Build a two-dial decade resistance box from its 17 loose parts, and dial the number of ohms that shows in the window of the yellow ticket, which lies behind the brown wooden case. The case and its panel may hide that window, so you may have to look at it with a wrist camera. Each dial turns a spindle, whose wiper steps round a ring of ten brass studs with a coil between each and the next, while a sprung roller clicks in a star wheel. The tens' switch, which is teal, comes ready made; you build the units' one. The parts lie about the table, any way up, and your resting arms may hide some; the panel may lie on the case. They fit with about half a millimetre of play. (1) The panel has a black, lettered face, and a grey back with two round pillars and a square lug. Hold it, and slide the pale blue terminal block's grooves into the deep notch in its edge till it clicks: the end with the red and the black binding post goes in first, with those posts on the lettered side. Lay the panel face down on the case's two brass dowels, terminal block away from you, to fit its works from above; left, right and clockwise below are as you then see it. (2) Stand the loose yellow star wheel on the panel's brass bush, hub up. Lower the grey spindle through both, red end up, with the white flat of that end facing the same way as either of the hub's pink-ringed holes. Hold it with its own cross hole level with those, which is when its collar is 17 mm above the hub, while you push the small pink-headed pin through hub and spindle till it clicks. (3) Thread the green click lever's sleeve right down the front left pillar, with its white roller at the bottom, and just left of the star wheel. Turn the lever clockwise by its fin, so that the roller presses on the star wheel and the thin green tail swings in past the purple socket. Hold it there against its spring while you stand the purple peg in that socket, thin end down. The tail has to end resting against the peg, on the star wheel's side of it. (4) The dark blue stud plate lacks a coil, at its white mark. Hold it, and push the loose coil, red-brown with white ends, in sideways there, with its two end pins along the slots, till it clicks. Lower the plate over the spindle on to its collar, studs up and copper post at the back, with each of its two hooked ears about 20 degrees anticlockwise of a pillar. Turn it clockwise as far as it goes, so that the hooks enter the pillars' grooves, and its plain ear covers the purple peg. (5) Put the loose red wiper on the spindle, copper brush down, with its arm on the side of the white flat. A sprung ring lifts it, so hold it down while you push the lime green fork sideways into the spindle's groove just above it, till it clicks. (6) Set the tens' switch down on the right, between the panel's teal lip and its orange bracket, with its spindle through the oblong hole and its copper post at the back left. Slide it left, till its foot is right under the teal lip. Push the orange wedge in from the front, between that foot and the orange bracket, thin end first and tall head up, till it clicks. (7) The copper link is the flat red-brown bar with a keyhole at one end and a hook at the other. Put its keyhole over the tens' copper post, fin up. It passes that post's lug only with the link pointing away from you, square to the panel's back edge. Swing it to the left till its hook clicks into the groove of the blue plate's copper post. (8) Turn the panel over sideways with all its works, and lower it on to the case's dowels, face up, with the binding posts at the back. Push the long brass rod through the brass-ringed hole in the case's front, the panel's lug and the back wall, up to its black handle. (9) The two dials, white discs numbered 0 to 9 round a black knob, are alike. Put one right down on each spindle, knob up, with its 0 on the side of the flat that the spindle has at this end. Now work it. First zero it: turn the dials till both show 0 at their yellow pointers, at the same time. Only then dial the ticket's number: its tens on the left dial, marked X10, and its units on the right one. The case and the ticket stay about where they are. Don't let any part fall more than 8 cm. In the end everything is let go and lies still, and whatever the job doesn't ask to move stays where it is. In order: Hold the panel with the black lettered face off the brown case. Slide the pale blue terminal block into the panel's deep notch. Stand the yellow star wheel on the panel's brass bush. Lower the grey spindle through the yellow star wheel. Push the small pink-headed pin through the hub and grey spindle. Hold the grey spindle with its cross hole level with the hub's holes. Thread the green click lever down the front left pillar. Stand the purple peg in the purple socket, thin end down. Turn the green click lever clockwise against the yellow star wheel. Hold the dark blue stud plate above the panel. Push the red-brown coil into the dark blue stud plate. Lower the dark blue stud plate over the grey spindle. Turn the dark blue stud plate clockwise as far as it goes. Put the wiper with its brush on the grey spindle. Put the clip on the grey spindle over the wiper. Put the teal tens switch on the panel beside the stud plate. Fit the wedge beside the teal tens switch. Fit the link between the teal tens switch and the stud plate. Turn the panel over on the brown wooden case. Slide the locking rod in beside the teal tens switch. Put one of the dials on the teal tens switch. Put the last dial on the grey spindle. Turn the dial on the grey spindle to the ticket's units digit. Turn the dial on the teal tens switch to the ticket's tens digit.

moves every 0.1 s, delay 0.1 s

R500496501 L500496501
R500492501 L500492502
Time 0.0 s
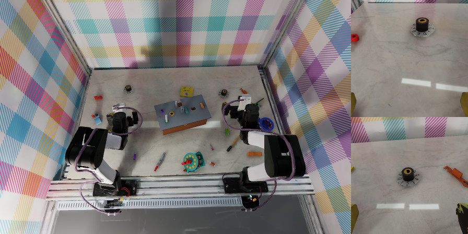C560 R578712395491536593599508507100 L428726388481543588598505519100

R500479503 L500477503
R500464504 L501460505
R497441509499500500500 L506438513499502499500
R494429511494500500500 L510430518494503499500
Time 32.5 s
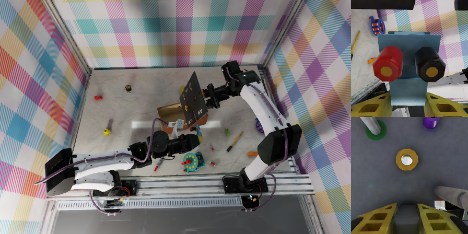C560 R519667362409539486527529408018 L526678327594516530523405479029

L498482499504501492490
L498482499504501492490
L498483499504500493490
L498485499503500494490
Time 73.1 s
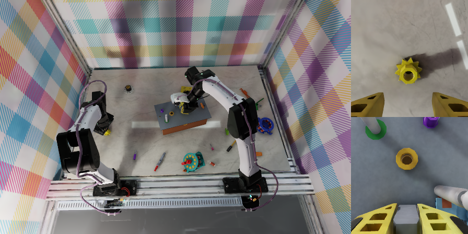C560 R507713382452586486473501596018 L408725363478597512538497593045

R500504497
R500504497
R501504497
R501504497
R500504497
R500504497
R501503498
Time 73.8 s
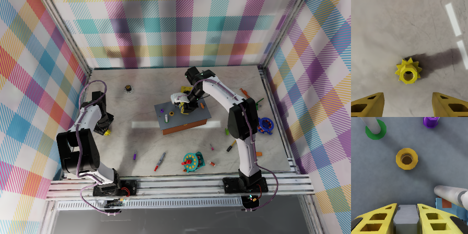C560 R507713382452586486473500596018 L408725363478597512538497593045

R501503498
R501503498
R501503498
R501503498
R502503498
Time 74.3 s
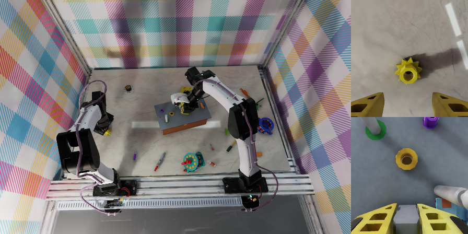C560 R507713382451586486473500596018 L408725363478597512538497593045

R501502498
R501503498
R501502498
R502503498
R501503498 L498507501
R501502498 L497513503
R501503498 L496519503499500500500
R501503498 L495524502
R501503498 L494527500496501500500
R501502498 L495524500496501500500
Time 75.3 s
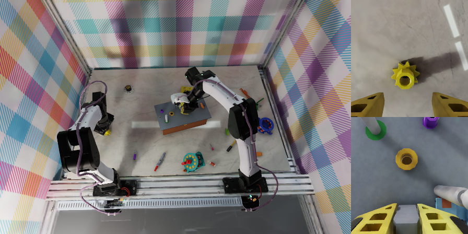C560 R507713382451586486473500596018 L407727364478597513537496593045

R501503498 L495520500497501500500
R501503498 L496519500
R501503498 L495519498
R501502498 L496519497497501500500
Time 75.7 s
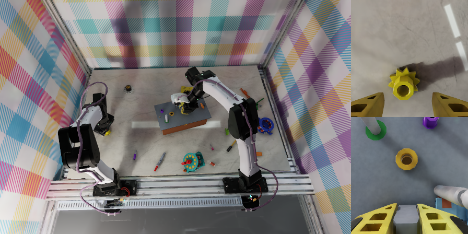C560 R507713382451586486473500596018 L406731365478597513537496593045

R501503498 L496518497497501500491
R501503498 L497518497497501500491
R501503498 L497516497497501500495
R501502498 L497514496496501500500
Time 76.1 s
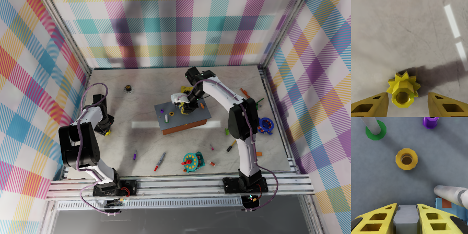C560 R507713382451586486473500596018 L406733365478597513537496593037

R501503498 L498512496496501500500
R501503498 L498512495496501500500
R501502498 L498511495497501500500
R501502498 L498511496497501500500
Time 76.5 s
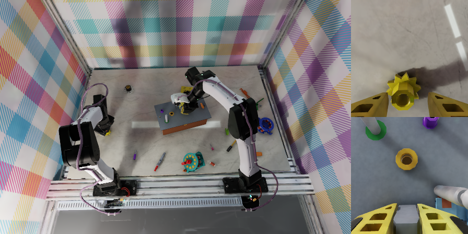C560 R507713382451586486473500596018 L406734365478597513538496593037

R501503498 L498510495497500500500
R501502498 L499506497
R501502498 L499502498
R502502498
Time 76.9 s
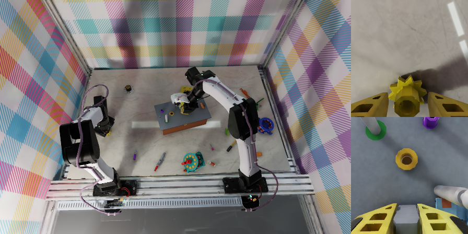C560 R507713382451586486473500596018 L405736364478597511538499592037

R501503498
R501503498
R501502498
R501502498 L500500500500500500463
R501503498 L500500500500500500463
R501502498 L500500500500500500480
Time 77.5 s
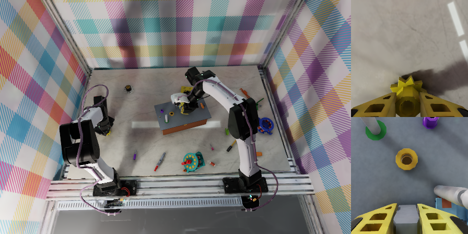C560 R507713382451586486473500596018 L405736364478597511538499592021

R501502498 L500500500500500500480
R501502498 L500500500500500500479
R501502498
R501502499
R501502498
R501502499
R501502499
R501502499
R501502499
R501502499
R501502499
R501502500
R501502500
R501502500
R501502500
R501502500
R500501499 L500500501
R500501499500500500516
R500501499500500500516
R500501499500500500514
R499497502
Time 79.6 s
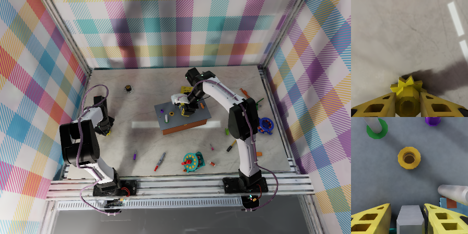C560 R507714381451586485474502597032 L405736364478597511538499592022

R500498502
R500498502
R500498502 L500496501
R500498502 L500492501
R503494503 L501485502
R506491505 L502478504
R508485507 L508468510501504500490
